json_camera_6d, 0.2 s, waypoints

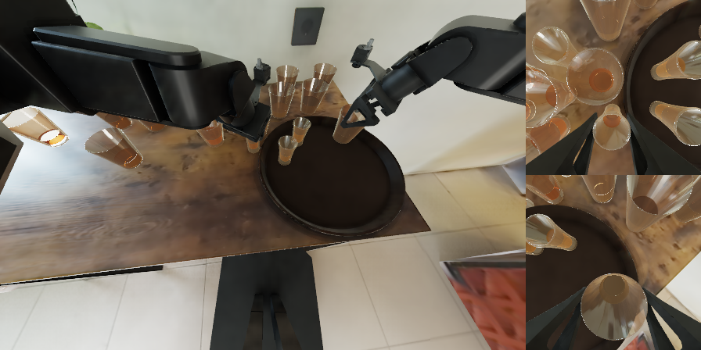R 229 -152 377, -32 23 92, 64 -67 38, 76. L -24 -107 372, 21 15 96, 86 44 -26, 43. Base. Camera 327, 0 -50 -86
{"right": {"position": [0.229, -0.152, 0.377], "rotation": [-0.701, -0.710, -0.063, 0.639, -0.666, 0.385], "gripper": 0.076}, "left": {"position": [-0.024, -0.107, 0.372], "rotation": [0.462, -0.886, 0.038, 0.860, 0.438, -0.261], "gripper": 0.043}, "base": [0.000, 0.000, 0.000]}

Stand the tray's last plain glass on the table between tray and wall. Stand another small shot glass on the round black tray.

{"right": {"position": [0.229, -0.166, 0.361], "rotation": [-0.697, -0.713, -0.074, 0.644, -0.669, 0.372], "gripper": 0.036}, "left": {"position": [-0.023, -0.122, 0.356], "rotation": [0.460, -0.888, 0.021, 0.861, 0.440, -0.255], "gripper": 0.000}, "base": [0.000, 0.000, 0.000]}
